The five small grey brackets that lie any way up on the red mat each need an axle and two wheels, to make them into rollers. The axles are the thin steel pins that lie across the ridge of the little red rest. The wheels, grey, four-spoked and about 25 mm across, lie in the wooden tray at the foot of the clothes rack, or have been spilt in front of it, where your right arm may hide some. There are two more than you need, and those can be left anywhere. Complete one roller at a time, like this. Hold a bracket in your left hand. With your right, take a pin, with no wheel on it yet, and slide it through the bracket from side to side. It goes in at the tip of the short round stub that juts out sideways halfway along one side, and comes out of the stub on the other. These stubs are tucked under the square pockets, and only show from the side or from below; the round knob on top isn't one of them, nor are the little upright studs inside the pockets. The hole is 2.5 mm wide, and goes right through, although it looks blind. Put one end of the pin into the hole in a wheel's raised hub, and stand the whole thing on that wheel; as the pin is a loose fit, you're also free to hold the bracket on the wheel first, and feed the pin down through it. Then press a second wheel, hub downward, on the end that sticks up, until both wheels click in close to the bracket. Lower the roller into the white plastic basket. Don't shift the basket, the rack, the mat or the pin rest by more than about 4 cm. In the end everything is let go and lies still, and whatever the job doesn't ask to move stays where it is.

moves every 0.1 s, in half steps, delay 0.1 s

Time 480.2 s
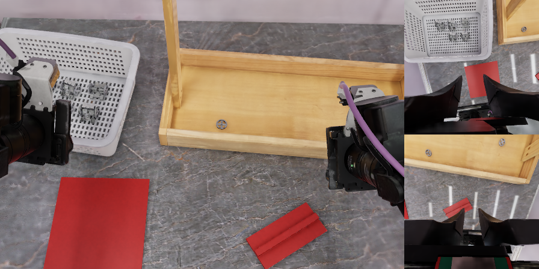C561 R553666324496584554600500507036 L434659336509575566599500487053

L502494441501478498500
L494500452500476500500
L496506451498480501500
L497504455498482501500
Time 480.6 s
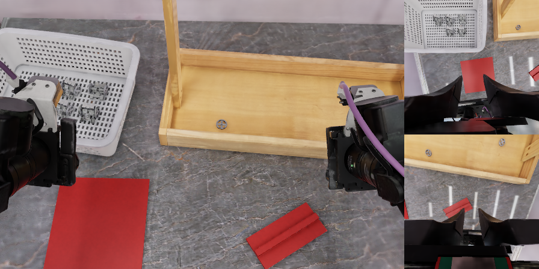C561 R553666324496584554600500507036 L438657327507573568600499490053

L491502463500482500500
L489502470499482502500
L490504474499484502500
L488504474499486502500
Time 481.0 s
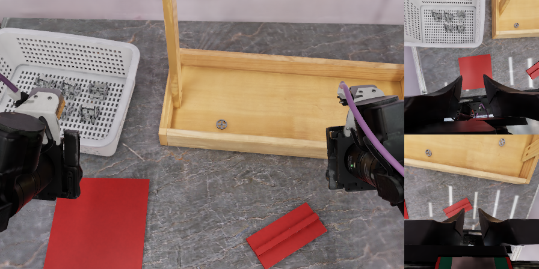C561 R553666324496584554600500507036 L440656323505573568600499493053

L489502476501486502500
L489500476502486501500
L488502481501488502500
L484504488501488502500
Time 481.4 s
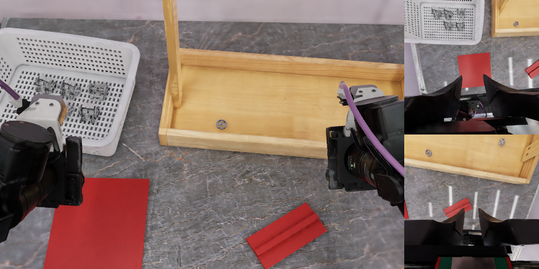C561 R553666324496584554600500507036 L441656320505573569600499494053

L481506493499488502500
L482504495501488502500
L484504494501490502500
L484504494501490502500
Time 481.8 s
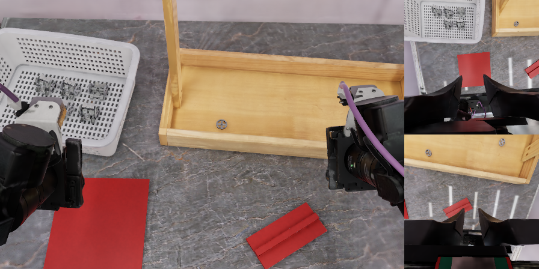C561 R553666324496584554600500507036 L440656319503573569600499496053

L486504496501492502500
L491502496
L496502499
hold
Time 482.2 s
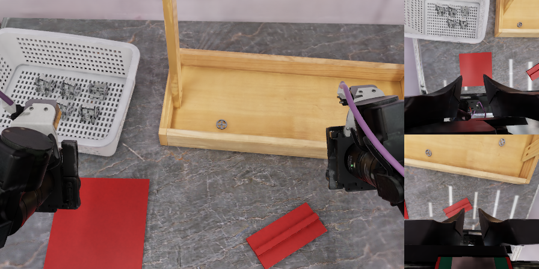C561 R553666324496584554600500507036 L439656318500572569600500500053

hold
hold
hold
hold
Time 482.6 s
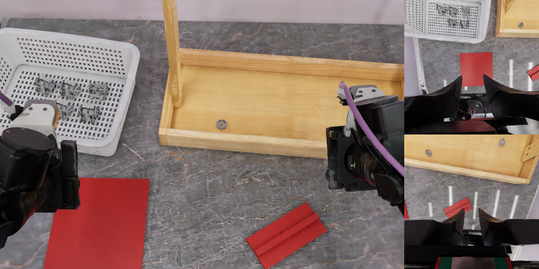C561 R553666324496584554600500507036 L438657318500572569600500500053

hold
hold
hold
hold
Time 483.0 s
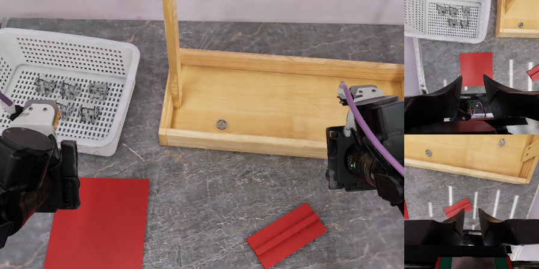C561 R553666324496584554600500507036 L438657318500572569600500500053

hold
hold
hold
hold
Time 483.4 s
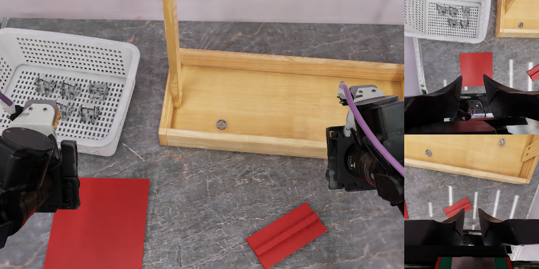C561 R553666324496584554600500507036 L438657318500572569600500500053

hold
hold
hold
hold
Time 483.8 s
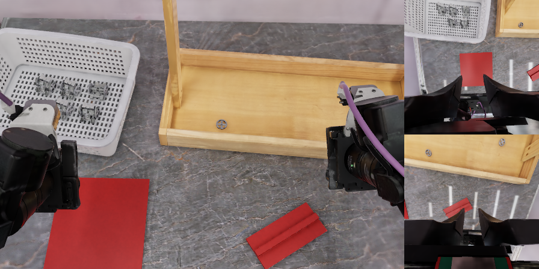C561 R553666324496584554600500507036 L438657318500572569600500500053

done
